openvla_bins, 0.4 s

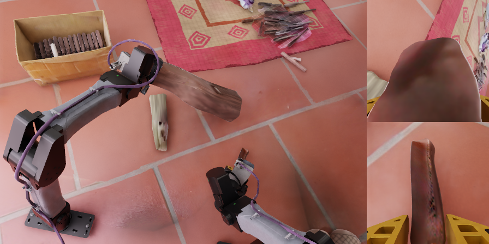R 187 182 850, 37 -32 87, 85 49 -18, 30. L -117 -175 822, 12 -39 91, 52 -76 -39, 74. Camera 865, 11 -44 -89

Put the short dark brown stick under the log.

94 103 138 134 101 76 32 128 128 128 128 128 128 109
